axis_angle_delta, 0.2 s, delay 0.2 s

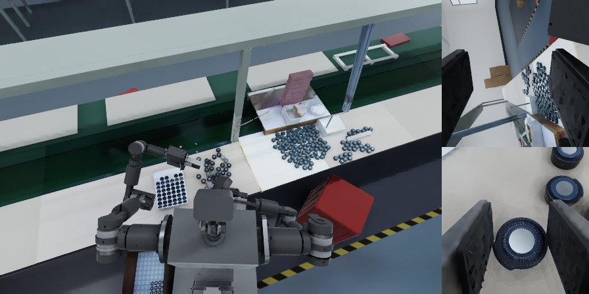R 333 64 44, 36 61 -71, 86 -51 -1, 29. L 373 97 260, -21 -95 -21, 12 19 -97, 42. Camera -134 -15 1278, 52 0 -86, 2 -100 1

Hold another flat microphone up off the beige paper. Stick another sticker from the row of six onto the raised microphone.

right position: 0.2 -0.1 0.0; rotation: -0.76 -0.47 0.45 0.8; gripper: 1.8
left position: 0.0 0.0 0.0; gripper: 4.3
